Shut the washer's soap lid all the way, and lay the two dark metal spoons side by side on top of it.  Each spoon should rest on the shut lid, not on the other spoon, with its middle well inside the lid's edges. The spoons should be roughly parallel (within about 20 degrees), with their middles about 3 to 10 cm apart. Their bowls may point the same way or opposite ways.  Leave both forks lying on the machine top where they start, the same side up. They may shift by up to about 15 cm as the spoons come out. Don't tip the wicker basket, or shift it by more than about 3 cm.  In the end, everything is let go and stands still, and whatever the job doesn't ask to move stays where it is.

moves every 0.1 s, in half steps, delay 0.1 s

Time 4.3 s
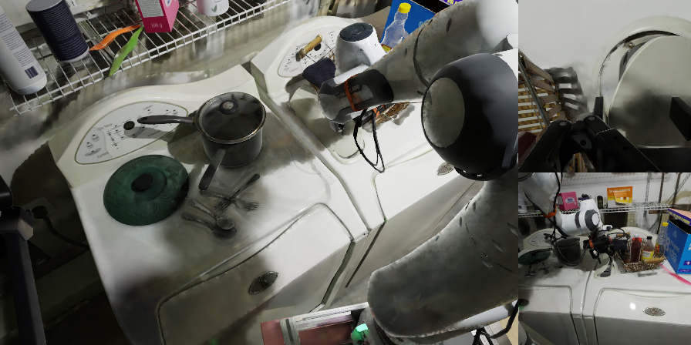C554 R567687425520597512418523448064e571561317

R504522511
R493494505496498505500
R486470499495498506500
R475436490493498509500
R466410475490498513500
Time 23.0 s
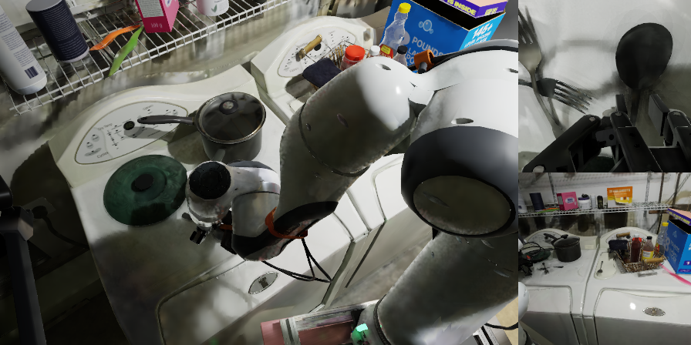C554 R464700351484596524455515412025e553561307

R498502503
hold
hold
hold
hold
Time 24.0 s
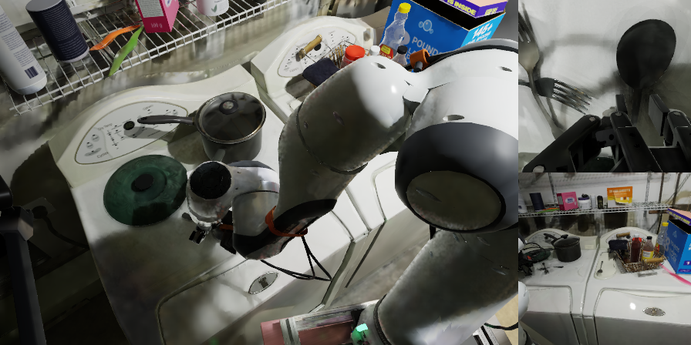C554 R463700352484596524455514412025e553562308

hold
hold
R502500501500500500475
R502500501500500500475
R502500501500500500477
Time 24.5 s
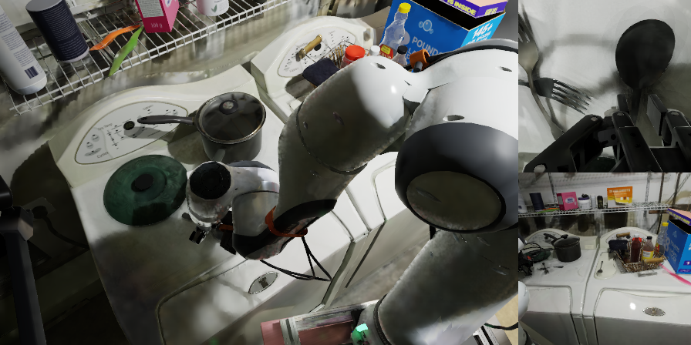C554 R463700352484596524455514412013e553562308

R503500500500498500487
R503500500500498500492
R503500500500498500492
R503488500500498500492
R503474500
R514460508501502498492
R527448514
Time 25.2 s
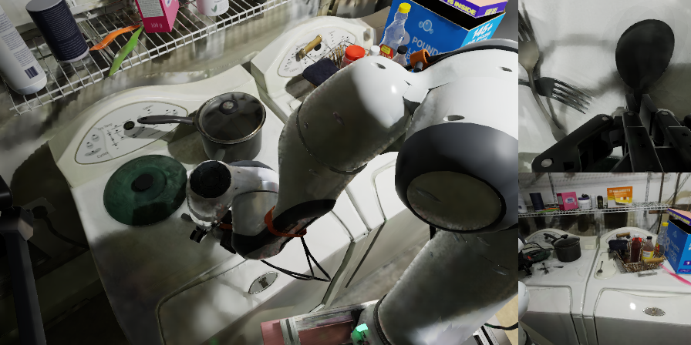C554 R463700352483596523455513412008e553561307

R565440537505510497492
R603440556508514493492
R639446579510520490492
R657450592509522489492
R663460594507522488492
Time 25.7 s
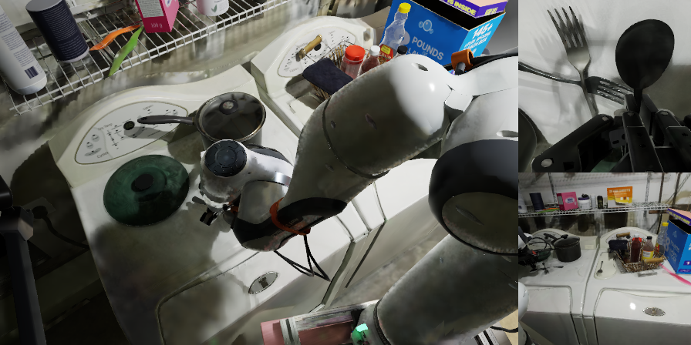C554 R473692362485595526448515416008e560559301

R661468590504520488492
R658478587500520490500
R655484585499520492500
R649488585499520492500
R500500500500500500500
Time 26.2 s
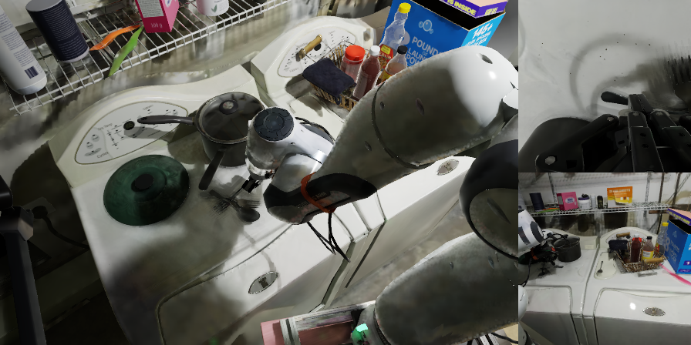C554 R500688381493595530438519424000e568557296

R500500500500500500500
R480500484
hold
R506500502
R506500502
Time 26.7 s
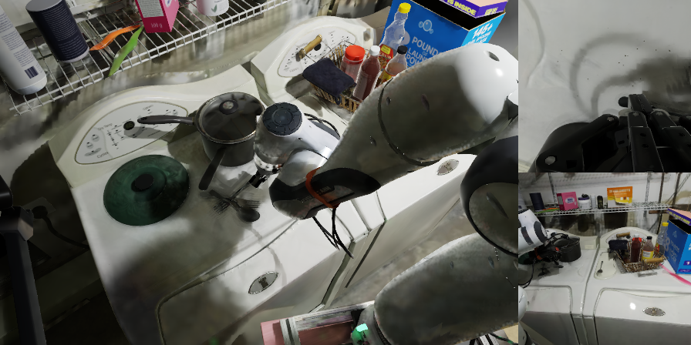C554 R502688383493595531437520425000e568557296

R493496502503498502500
R482492504507496508500
R454492500512486520514
R433494495516476531509
R427502486515472535512
R432510479510472536500
R444510471503476528510
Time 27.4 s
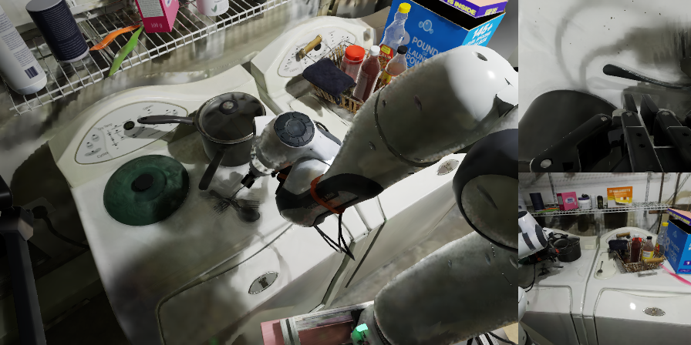C554 R492685383474589537443516420011e568558298

R453508466499478520505
R460502453495486509506
R465496441492492501500
R472492429488502486500
R482490419485510470500
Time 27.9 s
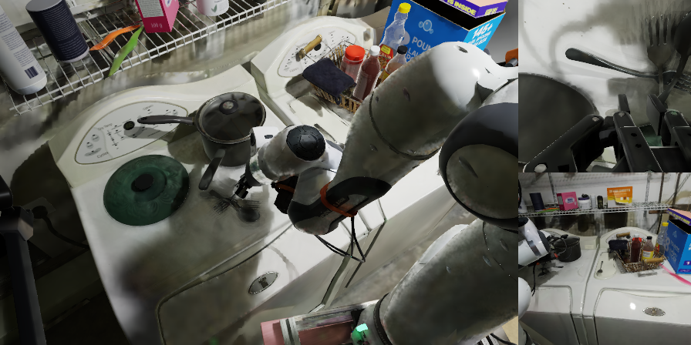C554 R484687374462587532450510414021e568558303

R492484430489514468500
R498476445494514472500
R503480467496512482500
R507486485499508489500
R507490495498506493500
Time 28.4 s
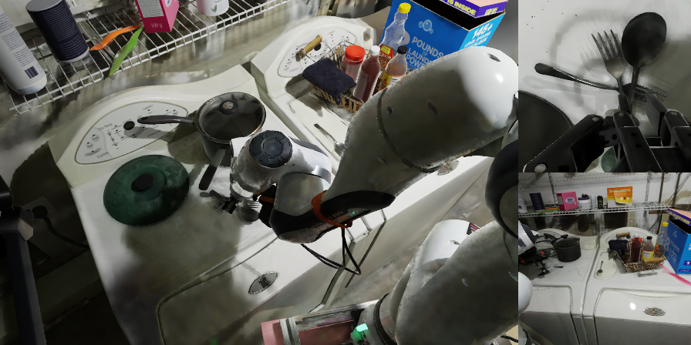C554 R482687365476593529447513416021e572557299

R505492497499504494500
R502492497499504494500
R502490497
R500490497
R500492497
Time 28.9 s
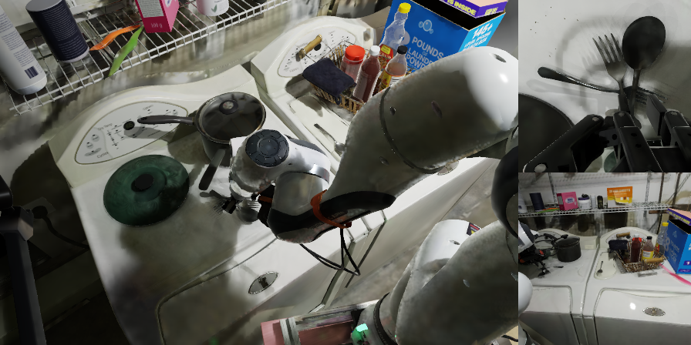C554 R483686365479593529446514417021e572557298

R500496497
hold
hold
hold
hold
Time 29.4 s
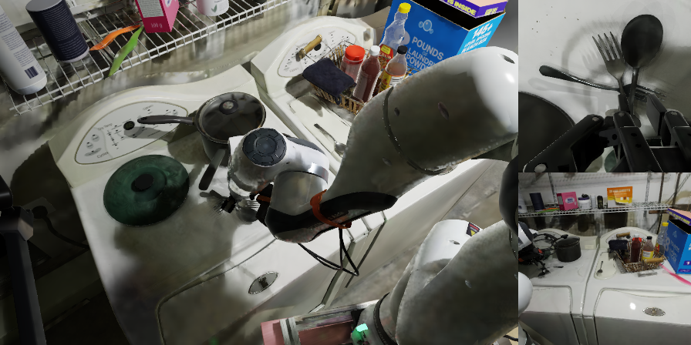C554 R483685365480593530446514417021e573557298

R499512502
R498524503
R493546505
R491568508500502500500
R489576514
R485576519
R482564519
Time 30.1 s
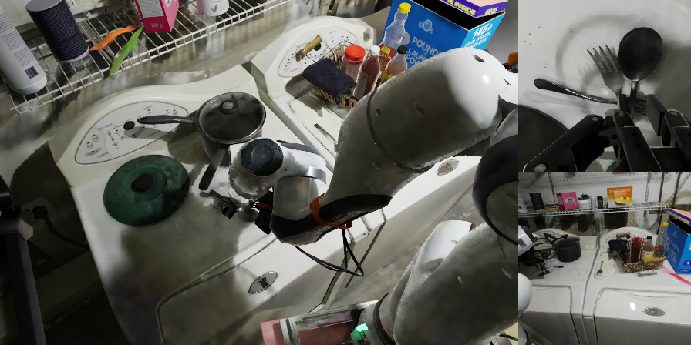C554 R484692364482594530444516419021e568558300

R481550518
R482538514
R485528509499496504500
R488520506499496504500
R489516504499496504500
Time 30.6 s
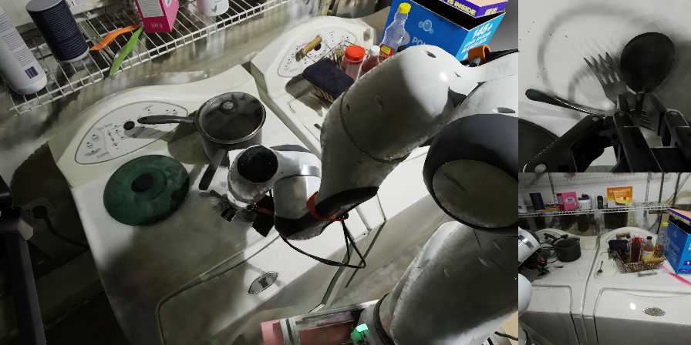C554 R483698366483594531443516419021e561559305

R490514503498496506500
R490512503498494506500
R493514502498494506500
R495514503
R496510502
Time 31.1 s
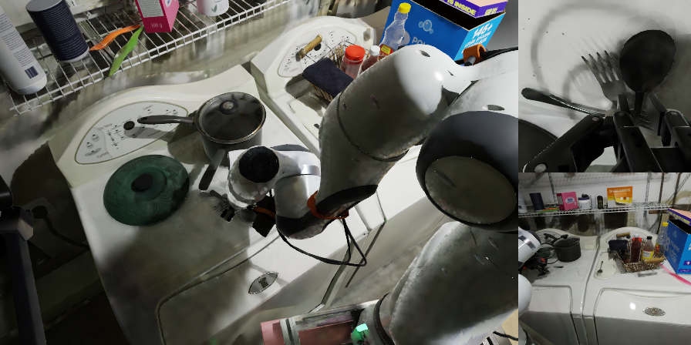C554 R482699366481593530444515418021e560560306

R494504501
R496500499
R498496499
hold
hold
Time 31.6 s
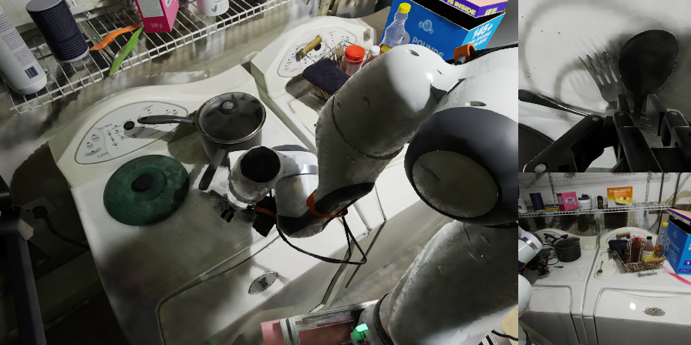C554 R481700366480593529445514418021e559560308

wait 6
R503498500501500498479
R503498500501500498479
R503498500501500498482
R503500500501502498491
R503500500501502498492
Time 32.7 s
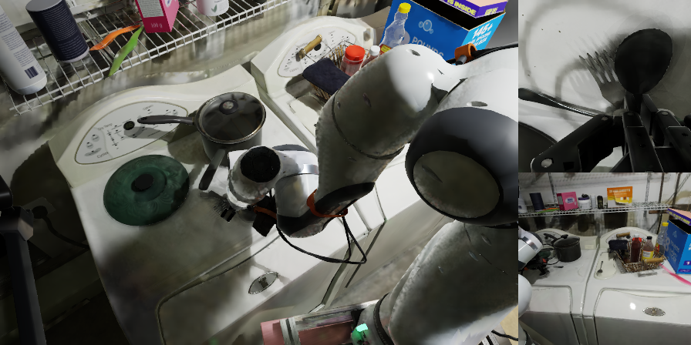C554 R481700366479593529445514418008e559560308

R503500500501502498492
R503500500501500498492
hold
hold
hold
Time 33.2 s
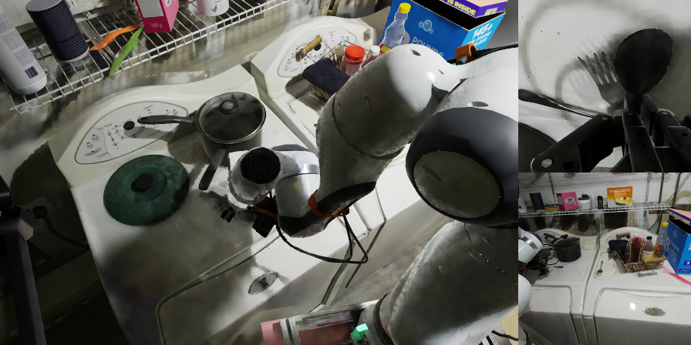C554 R481700366480593530445514418008e559560308

hold
hold
R500488500
R500478500
R503462502
R507452501498500499492
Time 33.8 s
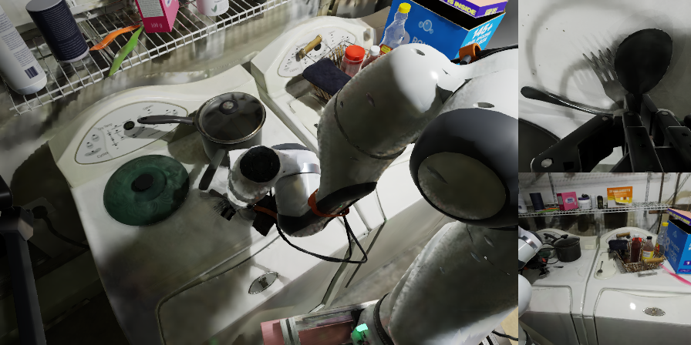C554 R481698367480593531444515419008e560560307

R537452511498504496492
R564456523498506493492
R603464544496512492492
R632472562496516492492
R643480570493518492492
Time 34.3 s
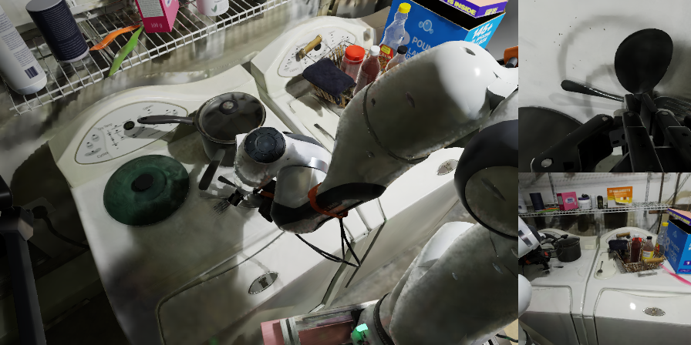C554 R490691374485594532440517422008e568558301

R644488573493518492492
R637494578492516494492
R631498583494516495492
R629500595494516495492
R630500606497518495492
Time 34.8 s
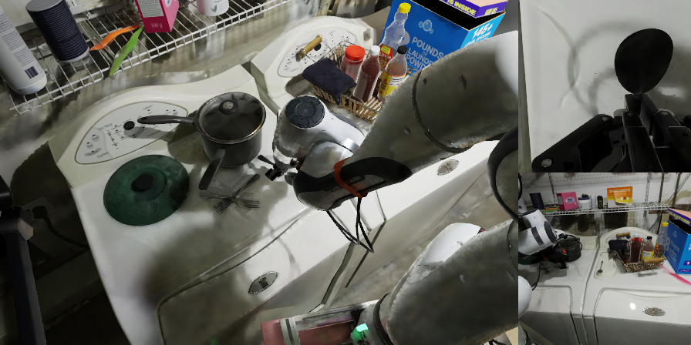C554 R516688389495595531431518430008e577557299

R630498619497518495492
R629500628498516493492
R629504633499516494492
R630508636501516493492
R629512633501514493492
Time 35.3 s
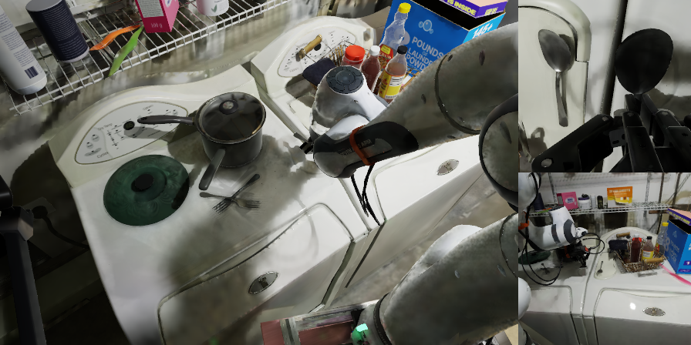C554 R541686408500595530422519440008e578558303

R626514631503512492492
R612520617503508492492
R599524607505506494492
R569534583507504495492
R547542566507500495492
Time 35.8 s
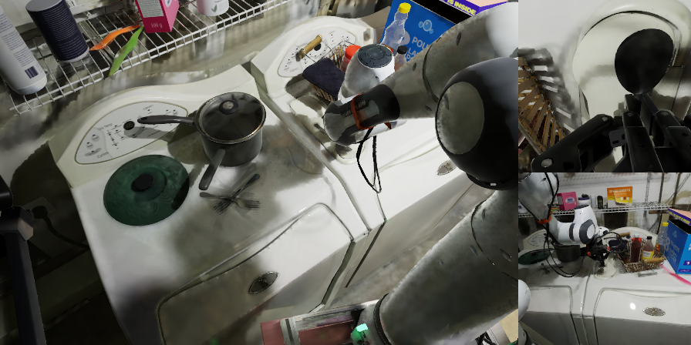C554 R561687424504596529417520447008e573560312

R528546548507498495492
R517544536507498495492
R512538533505498497492
R512534530505498497492
R513526528505496497492
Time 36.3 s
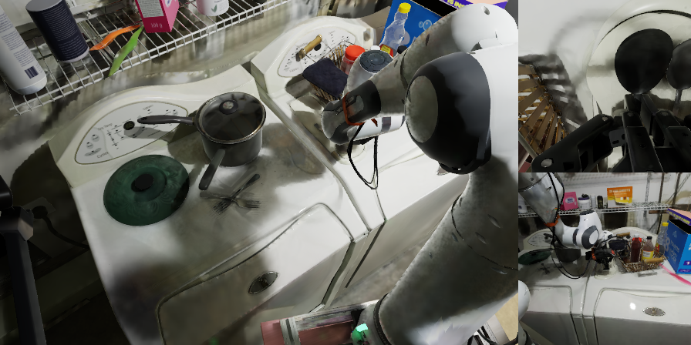C554 R564693428506596529417521448008e568562319

R515520530507496498492
R513518528507498498492
R513516528507498498492
R513514526505498497492
R513512526505498497492
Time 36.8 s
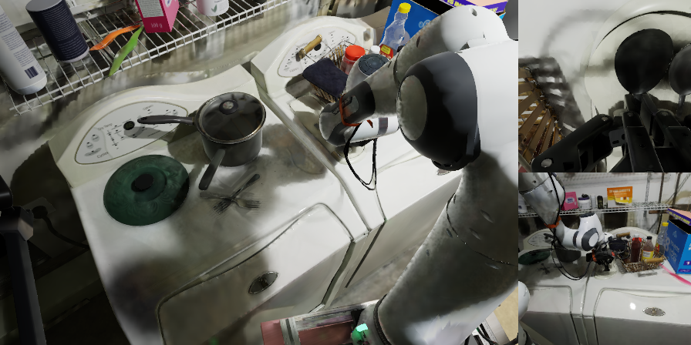C554 R564696428506596529417521448008e566563321

R513510526507498498492
R513510526507498498492
R513510526507498498492
R511510522
R508508516
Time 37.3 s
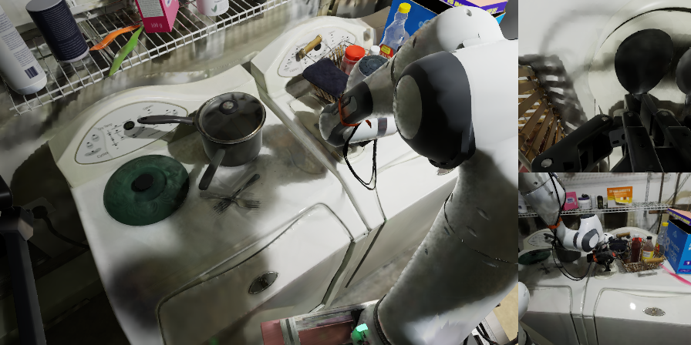C554 R565696430506595531417522448008e566563322

R504504511
R502502504
hold
hold
R499500494
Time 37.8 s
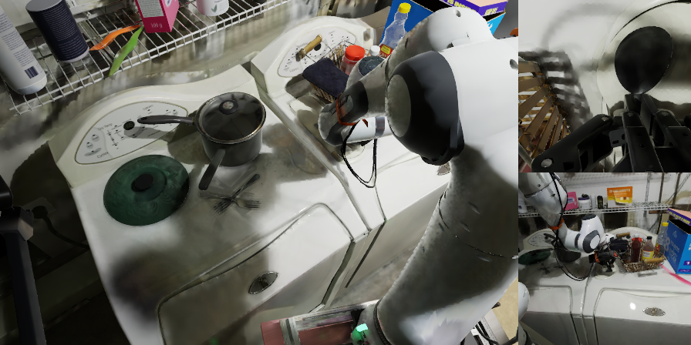C554 R566697432507595532418524448008e564564324

R499500494
R499500494
R499500494
R499500494
R499500494
R499500494
R499500494499500502515
R499498494499500502515
R499498494499500502515
R498500493497500500507
R495484491
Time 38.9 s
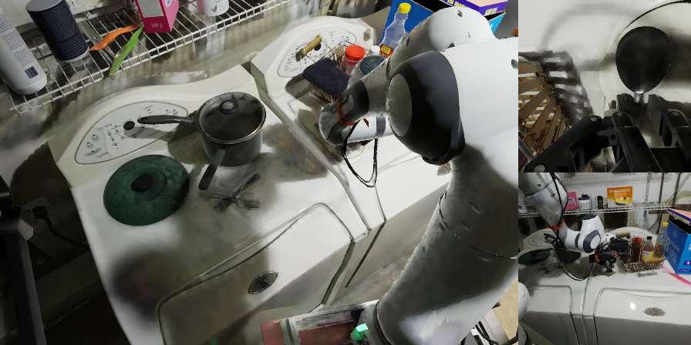C554 R567697432507594532418524448023e565564324

R496468489
R486436486497500500506
R476406486500500500506
R460380486500502500516
R449366487500502503512
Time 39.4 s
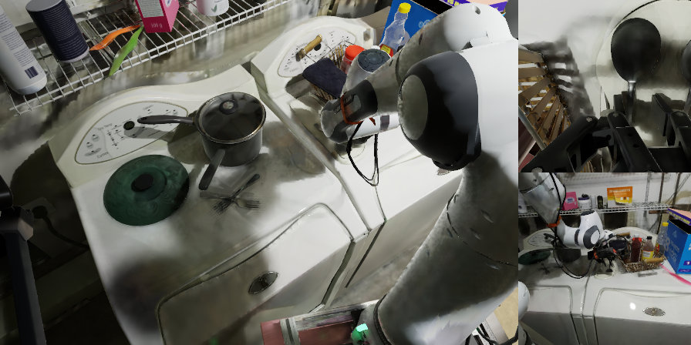C554 R564691431507595531419523446030e567562319

R455382492500504503514
R468406495502504501505
R484442498
R494468501
R500484503499504494500
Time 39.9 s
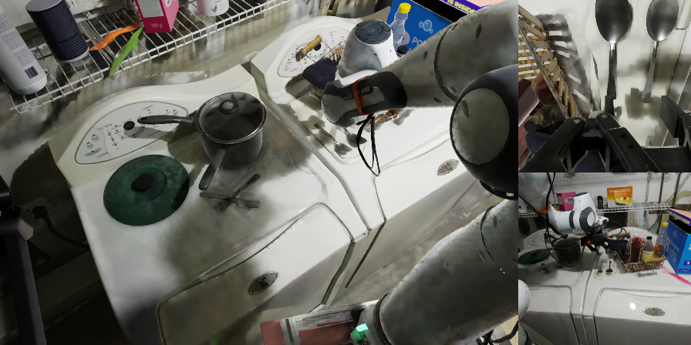C554 R556674429504595532419521446045e575559308

R503490505499504494500
R502490507501504496500
R501488508
R502490507
R503494505
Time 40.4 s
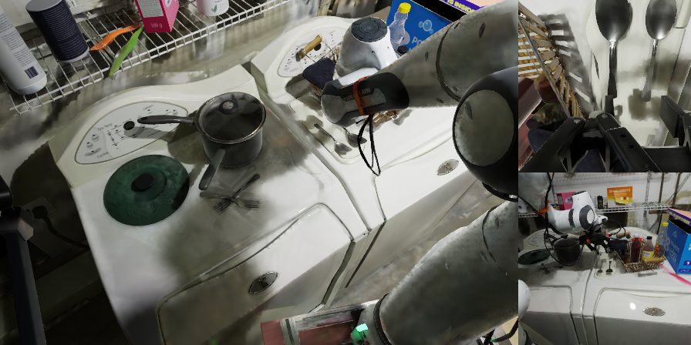C554 R556673429506595532418523447045e576559308

R503498502
hold
hold
hold
hold
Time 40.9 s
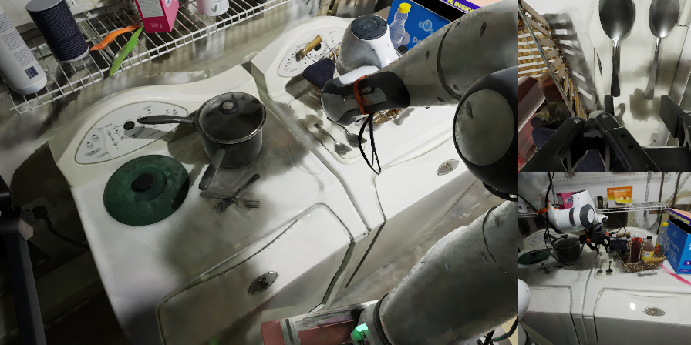C554 R557673430507595532418523448045e576559308

hold
hold
hold
hold
hold
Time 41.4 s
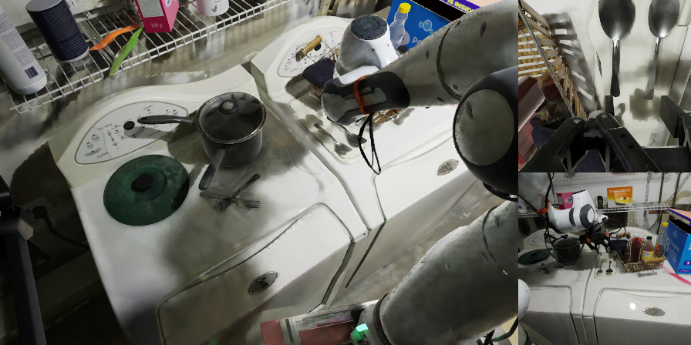C554 R557673430507595532418523448045e576559308

hold
hold
hold
hold
hold
